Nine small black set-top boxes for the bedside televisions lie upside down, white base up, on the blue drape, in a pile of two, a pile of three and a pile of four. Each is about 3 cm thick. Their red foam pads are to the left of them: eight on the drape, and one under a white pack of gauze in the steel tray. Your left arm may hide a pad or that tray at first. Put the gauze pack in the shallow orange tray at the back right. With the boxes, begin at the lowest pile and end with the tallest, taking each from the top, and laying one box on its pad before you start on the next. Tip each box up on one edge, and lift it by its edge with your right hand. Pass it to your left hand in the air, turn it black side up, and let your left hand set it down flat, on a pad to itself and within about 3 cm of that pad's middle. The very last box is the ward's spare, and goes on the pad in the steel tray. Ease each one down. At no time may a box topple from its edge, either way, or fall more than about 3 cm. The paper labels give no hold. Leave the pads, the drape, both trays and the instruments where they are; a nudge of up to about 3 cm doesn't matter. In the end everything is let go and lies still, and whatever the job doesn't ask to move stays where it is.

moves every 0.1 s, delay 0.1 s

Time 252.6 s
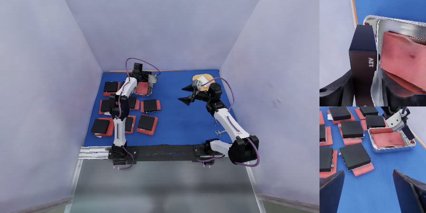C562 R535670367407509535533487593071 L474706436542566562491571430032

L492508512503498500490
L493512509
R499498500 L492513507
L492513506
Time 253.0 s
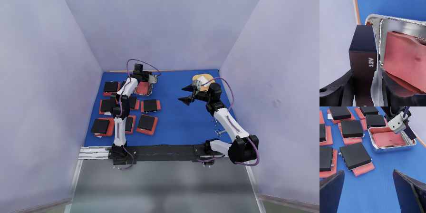C562 R535670367407510535533488593071 L473708439541565564491573432032

L492513504499499500490
R500498500 L492515503
R500498500 L492518502
R500498500 L492517502498498499490
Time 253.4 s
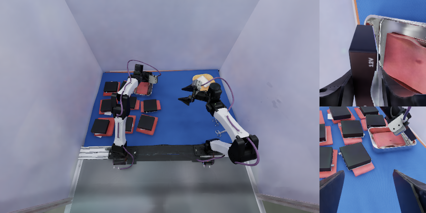C562 R535670367407510535533488593071 L474710440541565564491573432032

L491514502
L491511501
L491510501
R500498500 L491509501
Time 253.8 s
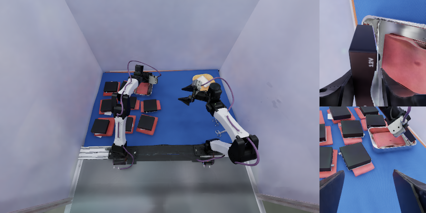C562 R535670367407510535533488593071 L474712440541565564491573432032

R500498500 L491509500
L491509500
L492509500
L494506501
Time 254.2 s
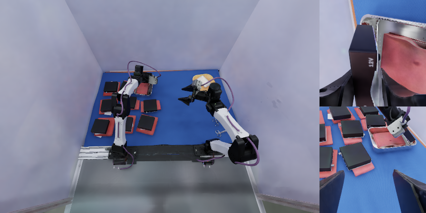C562 R535670367407510535533488593071 L473713440541565564491573432032

L497502501
hold
L503498499
L503498499
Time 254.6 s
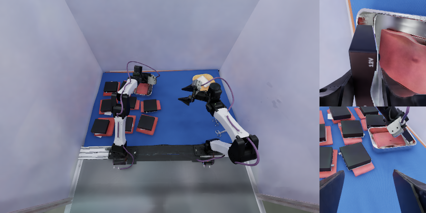C562 R535670367407510535533488593071 L471715440540566564492572431032

L503499499
L503499499
L502499499
L502499499
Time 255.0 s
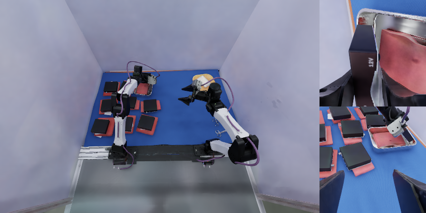C562 R535670367407509535533488593071 L471715440540566564493572431032

L502499499
L502499499
L502498499
L502498500
L502498500
L501498500
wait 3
L500503494495501501490
L499507487491500502490
L498506484490500502514
L498504485491500501500
L497504483491500501517
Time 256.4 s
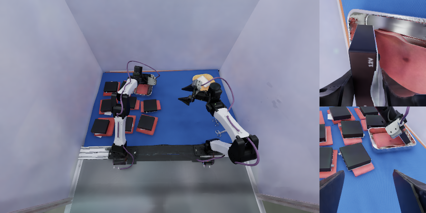C562 R535670367407509535533488593071 L471717437540570559492567426038

L497504481491500501506
L497506477489500501516
L496508473487500501514
L496508471485500501520
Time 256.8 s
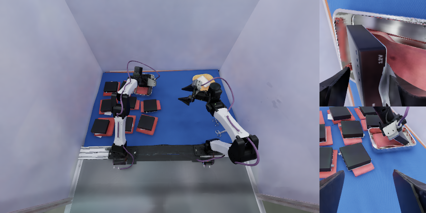C562 R535670367407509535533488593071 L470721434539575554491561421057

L496507471485500501511
L497503474486500501513
L498499479488500501506
L499484484495499500505
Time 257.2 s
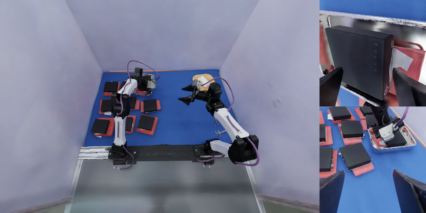C562 R535670367407509535533488593071 L469725427538582544490550414075

L499474486500499500500
L498462484504499499500
L497447482508500499500
L498438488509500499500
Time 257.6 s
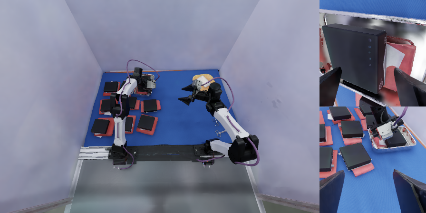C562 R535670367407509535533488593071 L469722424538582542491549413078

L499437494508500499500
L500450497504500500500
L500461496
L499475492
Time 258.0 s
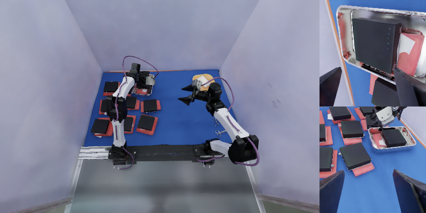C562 R535670367407509535533488593071 L469705424539577550492557418078

L499487491497500501500
L499497490496500502500
L499498491497500502500
L499496493
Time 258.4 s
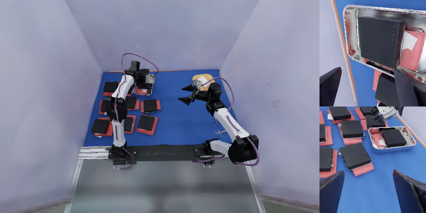C562 R535670367407509535533488593071 L469701423539578549491557418078

L500495494
L500494495
L500493497
L500493499
